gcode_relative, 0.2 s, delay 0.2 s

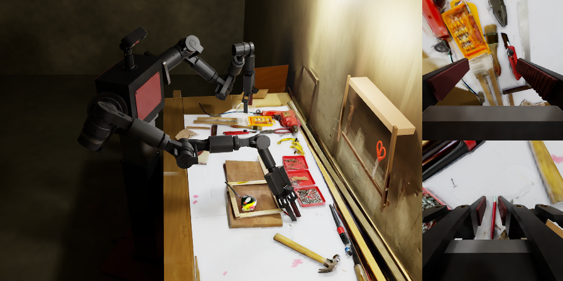R 772 -175 19, 57 -26 -78, -41 -91 0, 24. L 376 464 120, 2 -2 -100, 1 -100 2, 86. Camera 862 -1473 1265, -28 78 -56, 94 34 0

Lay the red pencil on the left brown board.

T1 G91 G1 X1.4 Y0.5 Z2.7 A0.1 B-0.4 C0.1 S22.8
